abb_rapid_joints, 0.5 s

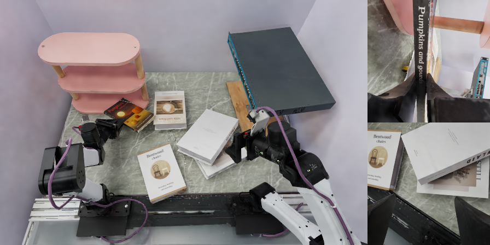R joints 26 36 58 -58 -10 9, 151 -194 273, 65 51 -56, 48 -85 -22, 81. L joints 9 85 16 48 21 -79, 356 267 108, 92 -22 -32, 30 -13 95, 12. Camera -179 8 966, 52 -2 -85, -2 -100 2
T_ROB_R: MoveAbsJ [26.1,35.8,58.2,-57.7,-9.5,8.5], vmax, fine, tool0;
T_ROB_R: g_MoveTo 80.5;
T_ROB_L: MoveAbsJ [8.9,85.2,16.2,48.5,21.1,-78.7], vmax, fine, tool0;
T_ROB_L: g_MoveTo 12.2;

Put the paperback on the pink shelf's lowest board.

T_ROB_R: g_MoveTo 79.7;
T_ROB_L: MoveAbsJ [9.7,87.9,19.1,53.9,13.7,-81.6], vmax, fine, tool0;
T_ROB_L: g_MoveTo 0.0;
